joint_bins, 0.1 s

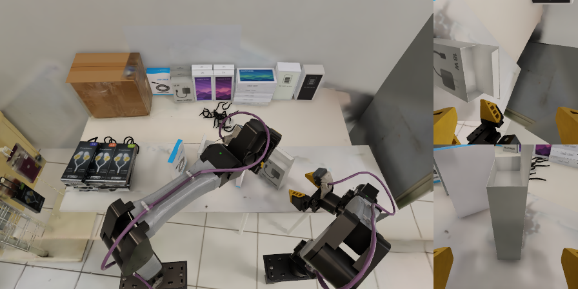R joints -50 74 32 -47 -72 -84, 230 -263 128, 74 60 -31, 61 -79 -8, 83. L joints -52 94 86 -30 -1 -93, 295 -143 259, 50 -60 -62, 42 -46 78, 74. Camera -85 29 895, 54 -3 -84, -7 -100 -1

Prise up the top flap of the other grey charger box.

done
